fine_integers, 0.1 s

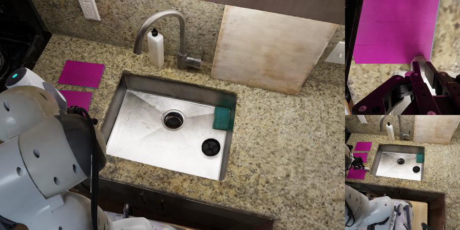R 385 234 50, -2 -24 -97, 100 -7 -1, 11. Camera -3 -165 1023, 46 5 -89, 12 -99 0
38543,23385,4962,21686,20228,-2777,1117

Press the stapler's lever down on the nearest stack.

37707,24152,1972,21887,20417,-3026,1078
